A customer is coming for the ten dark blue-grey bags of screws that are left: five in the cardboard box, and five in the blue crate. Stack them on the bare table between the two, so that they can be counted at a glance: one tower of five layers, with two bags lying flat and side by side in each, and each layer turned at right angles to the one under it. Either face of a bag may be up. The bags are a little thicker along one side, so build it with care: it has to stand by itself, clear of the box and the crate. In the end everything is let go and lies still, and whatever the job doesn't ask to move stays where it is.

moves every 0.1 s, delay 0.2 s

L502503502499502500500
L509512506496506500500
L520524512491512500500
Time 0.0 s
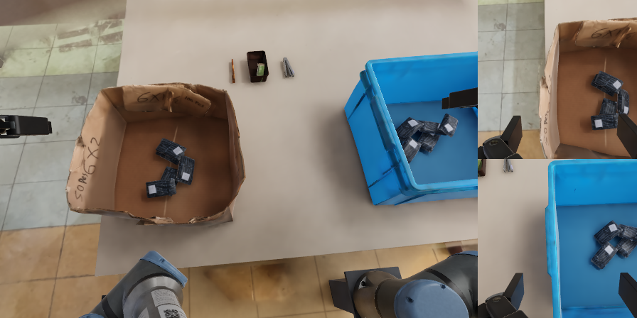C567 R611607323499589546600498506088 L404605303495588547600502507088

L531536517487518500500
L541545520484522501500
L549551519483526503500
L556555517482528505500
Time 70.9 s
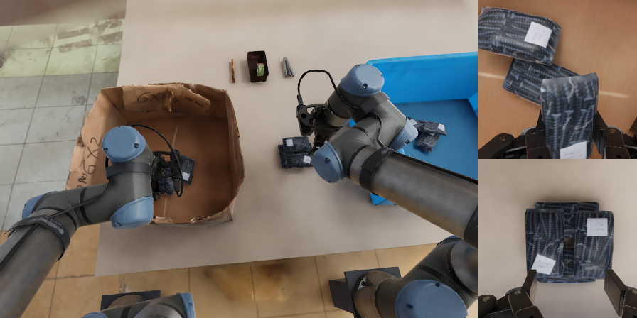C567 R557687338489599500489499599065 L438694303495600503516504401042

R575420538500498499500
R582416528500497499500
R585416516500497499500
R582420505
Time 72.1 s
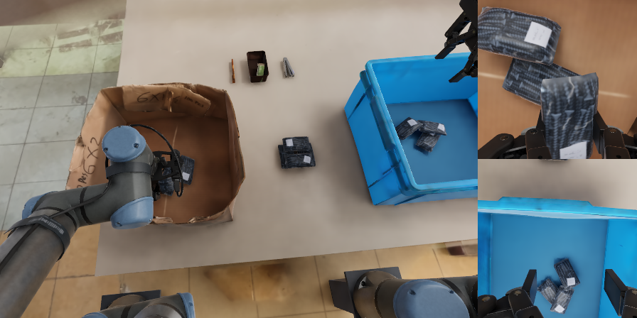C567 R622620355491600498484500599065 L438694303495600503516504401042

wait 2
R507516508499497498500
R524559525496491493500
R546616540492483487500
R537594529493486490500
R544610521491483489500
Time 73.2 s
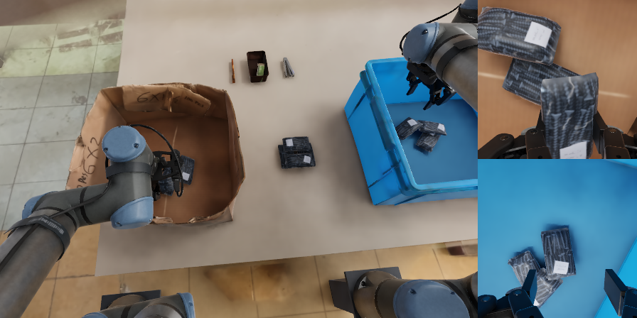C567 R642669369512598486459517590065 L438694303495600503516504401042

R520549494495492496500
R505512498
hold
R499501499
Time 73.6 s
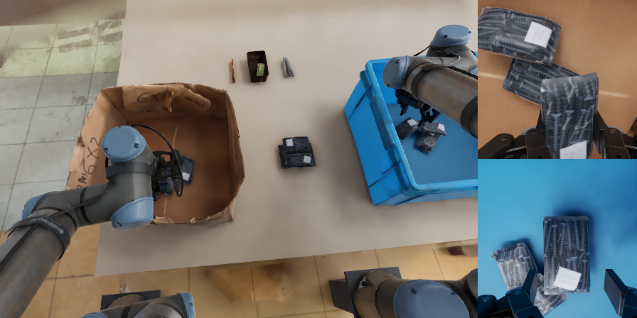C567 R652694368522596481449528581065 L438694303495600503516504401042

R500501499
R500501499
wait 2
L502498502
L506493507500497499490
L513485515500494499490
L520478522500490497490
L528470526500488497490
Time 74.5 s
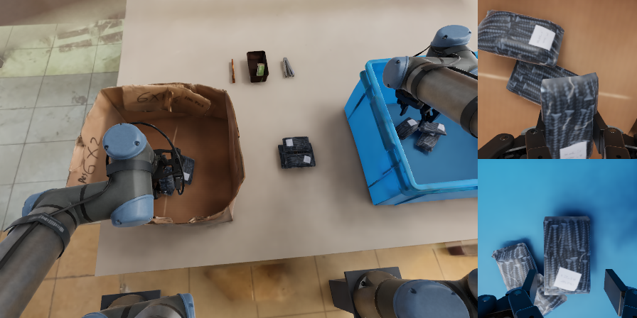C567 R652695367522596481449528581065 L440692305495600503518504402042

L535463528500485496490
L543456529500484496490
L548452528499482495490
L553447524498482495490
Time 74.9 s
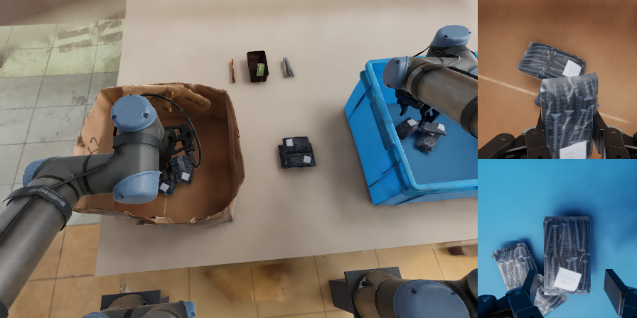C567 R652695367522596480449528581065 L450681315499600503534503406041

L556445519498481495490
L558443513497481496490
L557444507497481496490
L555446502496482496490
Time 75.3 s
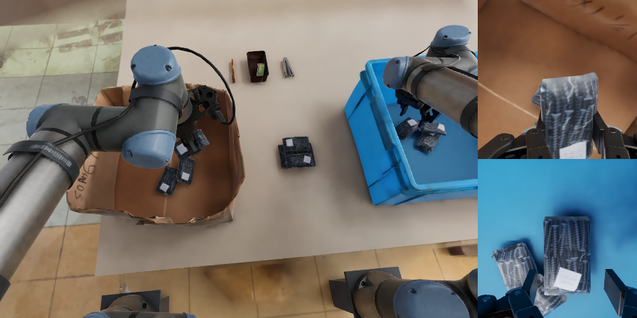C567 R652695367522596480449528581065 L469661323504600502555499416041

L550451497497484496490
L544457495496486497490
L536464493497489498490
L527473493497491499490
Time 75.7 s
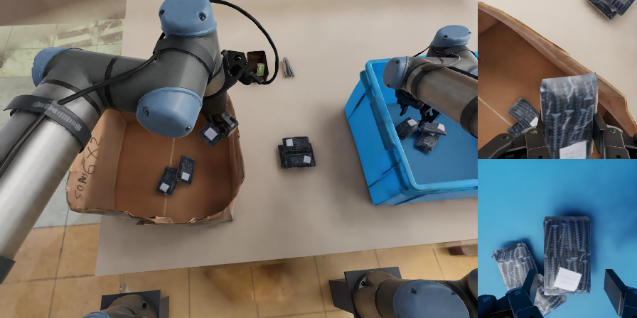C567 R652695367522596480449528581065 L487643325509600499570493429041

L517484495499495500490
L507494498
L502500500
hold
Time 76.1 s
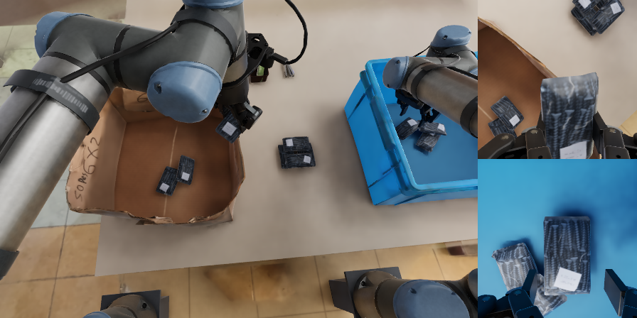C567 R652695367522596480449528581065 L498632322511599498578490438041

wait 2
L502503502499498499490
L509510506499495499490
L518520513498491498490
L528531518498487498490
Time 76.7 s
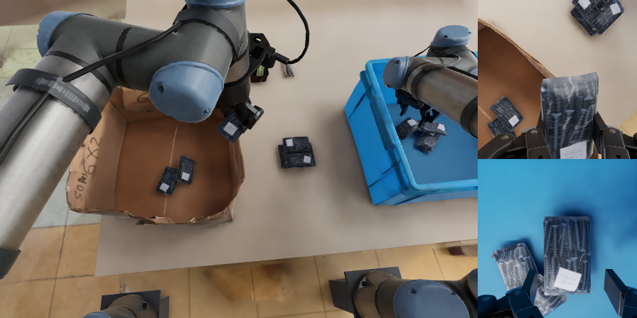C567 R652695367522596480449528581065 L498632322511599498578490439041

L536541521496484497490
L543549522496481496490
L547556521495479496490
L550560518495477496490
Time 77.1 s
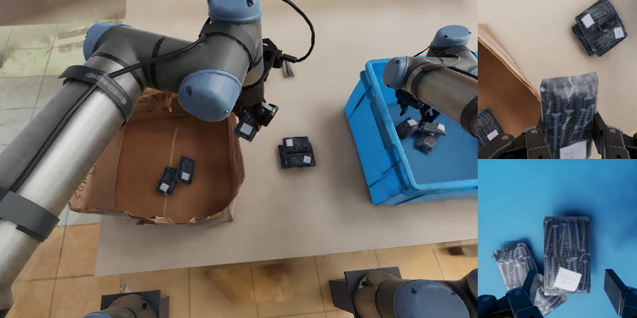C567 R652695367522596480449528581065 L509644329515599496588485454041

L550563513493477496490
L548562509493478496490
L545560505493480497490
L540555501493482498490
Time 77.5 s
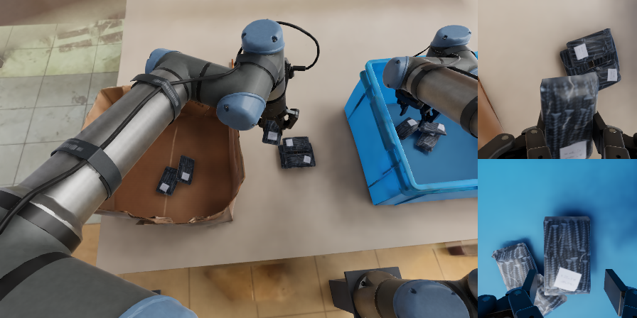C567 R652695367522596480449528581065 L527666336521598495596478482041

L533547498494485498490
L525535498495488498490
L515522498497493499490
L507511499498497500490
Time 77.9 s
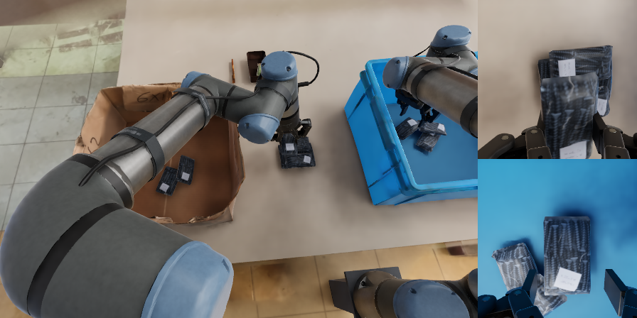C567 R652695367522596480449528581065 L541685337526596492597475505041

L502502500
hold
hold
hold
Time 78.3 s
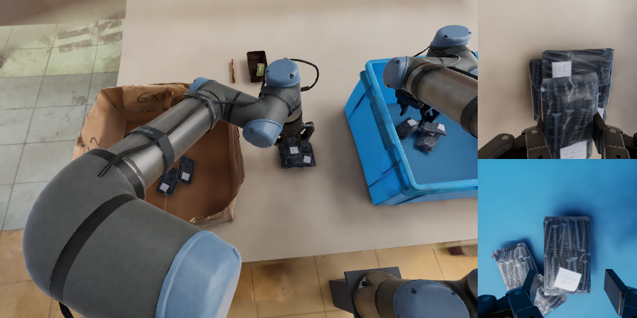C567 R652695367522596480449528581065 L543689337526596491596474510041

R500506498 L500501500
R501511496 L499501500500499499490
R502515495 L499507500
R503515496 L499513500
R504515497 L500516501
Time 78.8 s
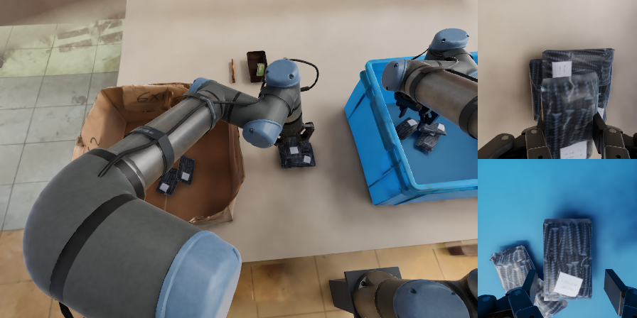C567 R653697366522596480449528581065 L543689336527596491596474510041

R504515497 L500517500
R504513497 L500514500
R502510498 L500511500
R502507499 L500508500
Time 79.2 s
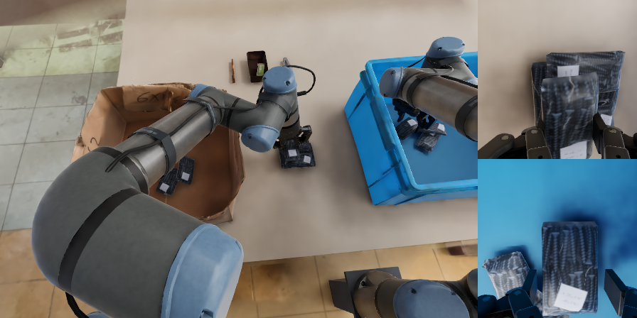C567 R654703365522596480449528581065 L543694336527596491596474511041

R501503500500500500491 L500505500
R500500500500500500491 L500503500
R500497501500500500460 L500501500500500500514
R499496501500500500460 L500501500500500500508
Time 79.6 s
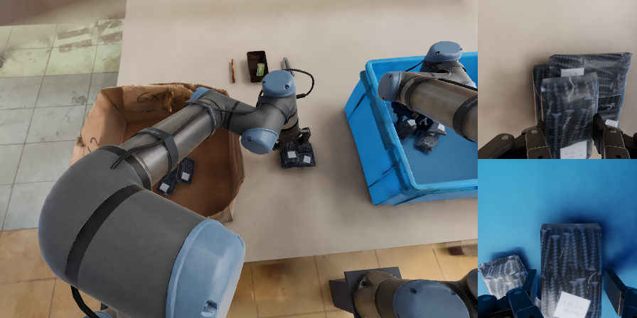C567 R655705365522596480449528581061 L543696336527596491596474511041

R499496502501500500460 L500500500500500500508
R500497501501500500460
R500492502501500500460 L499495500
R500486501500500500460 L497490500
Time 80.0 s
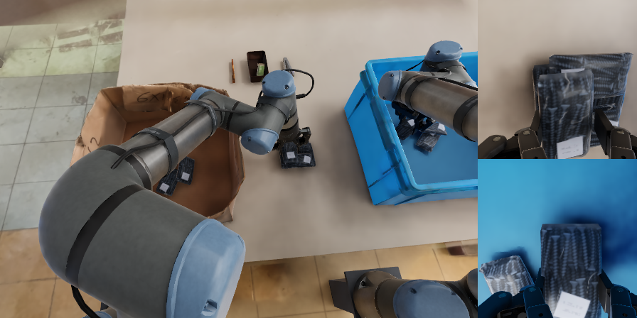C567 R654705364522595480449529581047 L543697336527596491596474511051

R500481501 L496486500
R500481501 L496484501
R500482502 L497485501
R500483502 L497485501500500500516
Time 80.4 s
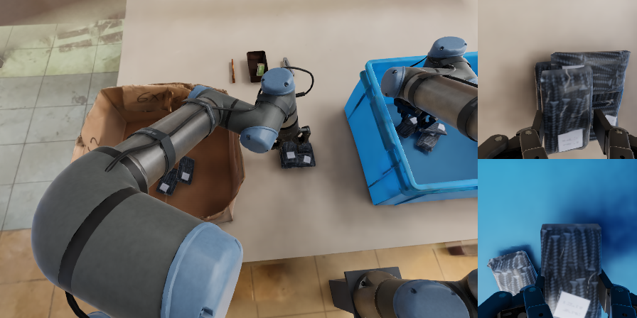C567 R654700364522595480449529581047 L542694336527596491596474511049

R500484502 L497486501500500500516
R500490501 L498490501500500500516
R500494501 L499494501
R500498501 L500497501
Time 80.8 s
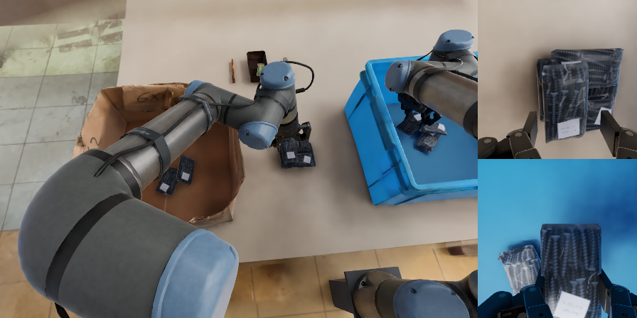C567 R654695365522595480449529581047 L541690336527596491596474511063

R500498501 L500498500
R500498501 L500498501
R500498501
hold
hold
